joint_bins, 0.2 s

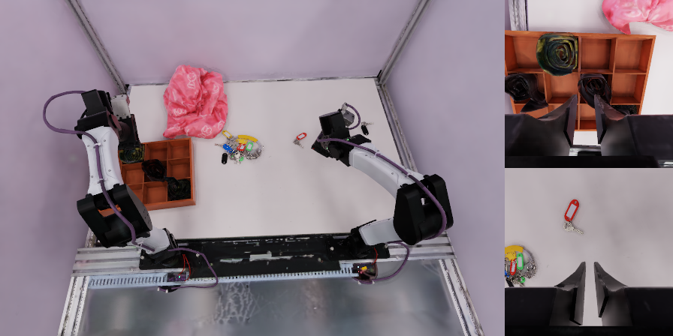R joints 19 81 51 -21 16 46, 344 -206 106, 67 -5 -74, -42 -85 -32, 14. L joints 21 86 79 -52 9 11, 330 410 183, 52 3 -85, 13 -99 4, 25. Camera -177 47 947, 47 -2 -89, -5 -100 0

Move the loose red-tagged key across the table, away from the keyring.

126 146 140 125 124 137 40 132 144 143 119 124 131 68
